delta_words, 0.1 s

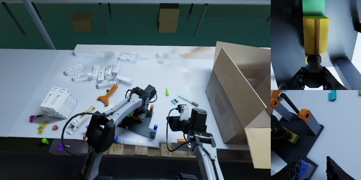R 187 687 348, -40 61 69, 91 34 22, 34. L 29 765 413, 2 99 12, 34 -12 93, 23. Camera 872, -1 78 62, 100 1 0

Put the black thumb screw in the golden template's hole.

R right 0 close 1 L down 2 tipaway 0 close 23
